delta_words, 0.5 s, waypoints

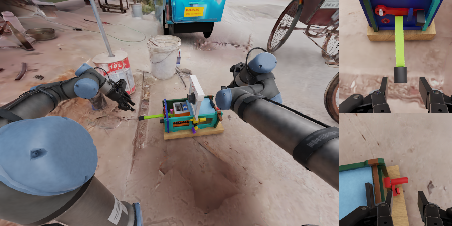R 343 469 561, 5 86 50, 100 -2 -6, 36. L -245 527 521, 52 85 6, 11 0 -99, 44. Camera 750, -2 75 66, 100 3 0

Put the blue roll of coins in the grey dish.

done
